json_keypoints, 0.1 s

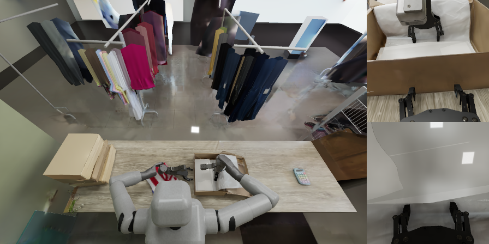R 341 -309 19, 0 1 -100, 100 -9 -1, 71. L 336 -111 42, -3 -93 -37, -100 3 0, 71. Camera -49 -28 1214, 63 -1 -78, 0 -100 1
{"right": {"points": [341.4, -309.6, 139.4, 295.4, -304.3, 19.6, 386.4, -313.0, 19.1]}, "left": {"points": [339.3, 0.3, 86.9, 290.1, -109.5, 42.2, 381.4, -112.3, 41.9]}}

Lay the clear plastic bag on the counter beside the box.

{"right": {"points": [341.1, -309.6, 133.3, 295.5, -305.5, 13.2, 387.1, -313.3, 13.4]}, "left": {"points": [339.5, -5.0, 85.6, 290.3, -114.7, 40.3, 382.2, -117.3, 39.9]}}
